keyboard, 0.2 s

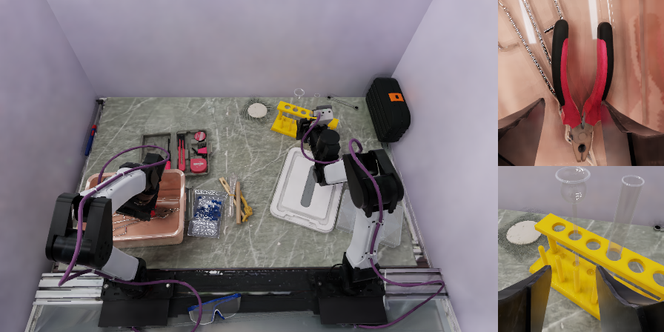R 211 829 688, -19 1 98, 98 0 19, 44. L -318 926 392, -49 87 6, 10 -1 99, 57. Camera 965, 2 86 52, 100 -2 0

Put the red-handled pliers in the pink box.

L> r29 s2 x1
